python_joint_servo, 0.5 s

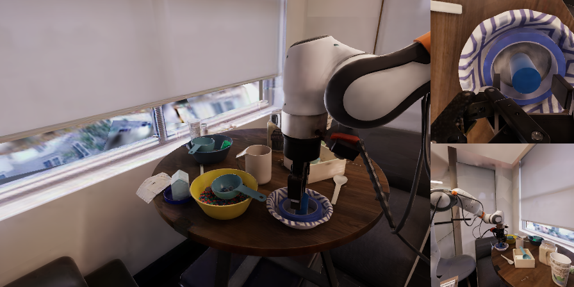R joints 7 -1 13 -123 -2 122 4, 506 178 55, 1 -1 -100, -31 95 -1, 60. Camera 292 620 400, 69 -62 -38, -69 -72 -8
arm.servo_j([0.121, -0.012, 0.225, -2.141, -0.027, 2.129, 0.062])
arm.gripper.move(0.060)

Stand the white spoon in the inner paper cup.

arm.servo_j([0.118, -0.046, 0.223, -2.023, -0.073, 1.921, -0.111])
